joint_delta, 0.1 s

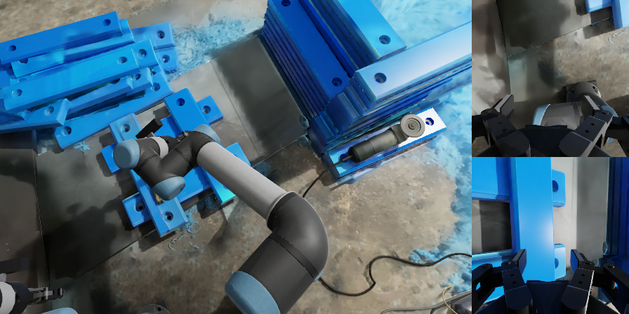R joints -157 -80 104 -115 -127 15, 500 -73 208, 24 -54 -80, 6 -82 57, 56. L joints -184 -131 110 -68 -90 8, 190 393 360, -3 0 -100, -20 -98 1, 85. Camera 66 -71 1209, 30 -13 -94, -39 -92 0

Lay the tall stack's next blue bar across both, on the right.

R487453482543553489499
